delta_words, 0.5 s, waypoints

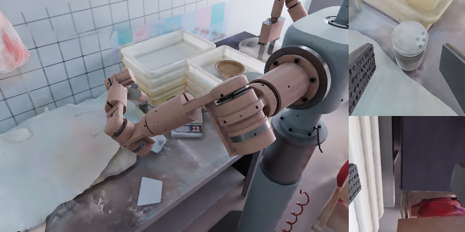R 482 646 1256, -2 100 0, 75 1 66, 82. L -178 772 1024, 19 71 68, 96 1 -28, 58. Camera 898, 0 65 76, 100 0 0

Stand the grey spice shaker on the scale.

R right 0 tipaway 0 L right 6 down 23 away 18 tipaway 0 open 1
